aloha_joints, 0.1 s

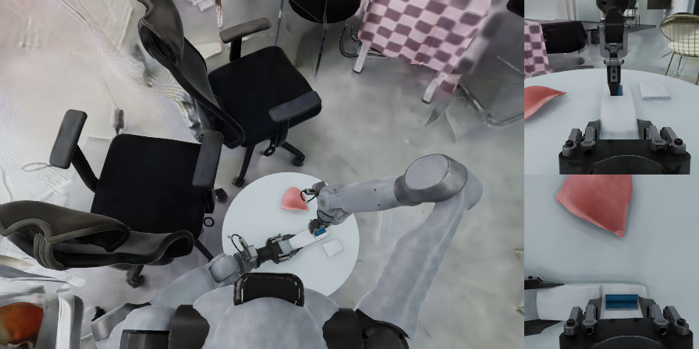R joints -133 -63 55 104 139 -25 17, 382 -198 23, 0 0 -100, 43 -90 0, 51. L joints 58 -58 25 -95 -16 0 9, 338 -120 10, 40 -85 -34, -90 -43 0, 49. Camera -4 9 1279, 43 0 -90, 1 -100 0
[1.015, -1.007, 0.443, -1.659, -0.285, 0.004, 0.165, 0.55, -2.324, -1.094, 0.962, 1.810, 2.431, -0.442, 0.298, 0.57]

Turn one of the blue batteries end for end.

[1.016, -1.005, 0.444, -1.660, -0.285, 0.015, 0.163, 0.38, -2.320, -1.110, 0.946, 1.804, 2.434, -0.435, 0.286, 0.55]
